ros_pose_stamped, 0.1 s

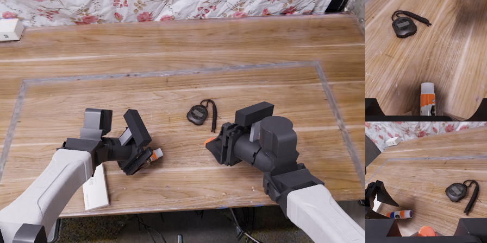R 423 -97 131, 70 57 -44, 43 -82 -37, 24. L 443 94 36, 27 -66 -70, -92 -39 1, 50. Camera 150 -2 760, 48 -3 -88, -7 -100 0
right_pose: {position: {x: 0.4228, y: -0.0969, z: 0.1306}, orientation: {x: -0.841, y: -0.109, z: -0.450, w: 0.279}}
right_gripper: {position: 0.0243}
left_pose: {position: {x: 0.4425, y: 0.0940, z: 0.0359}, orientation: {x: 0.769, y: -0.509, z: 0.321, w: 0.217}}
left_gripper: {position: 0.0502}

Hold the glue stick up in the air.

right_pose: {position: {x: 0.4228, y: -0.0969, z: 0.1308}, orientation: {x: -0.841, y: -0.109, z: -0.451, w: 0.279}}
right_gripper: {position: 0.0175}
left_pose: {position: {x: 0.4413, y: 0.0929, z: 0.0172}, orientation: {x: 0.773, y: -0.504, z: 0.321, w: 0.213}}
left_gripper: {position: 0.0503}
